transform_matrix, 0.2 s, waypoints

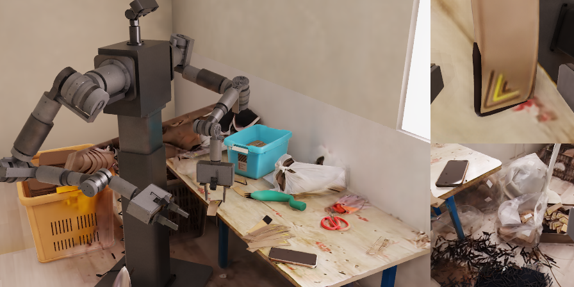R 366 -426 160, 93 -1 -37, -1 -100 1, 80. L 334 1 34, -1 0 -100, -99 -12 1, 68. Camera 947 -1675 927, -32 88 -34, 94 34 0
right matrix: 0.373 -0.007 0.928 0.366 0.008 -1.000 -0.010 -0.426 0.928 0.012 -0.373 0.160; gripper: 0.080
left matrix: 0.124 -0.992 -0.006 0.334 -0.992 -0.124 -0.001 0.001 0.000 0.006 -1.000 0.034; gripper: 0.068

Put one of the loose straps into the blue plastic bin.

right matrix: 0.373 -0.008 0.928 0.366 0.007 -1.000 -0.011 -0.426 0.928 0.010 -0.373 0.160
left matrix: 0.119 -0.993 -0.008 0.332 -0.993 -0.119 0.003 0.001 -0.004 0.008 -1.000 0.024; gripper: 0.067
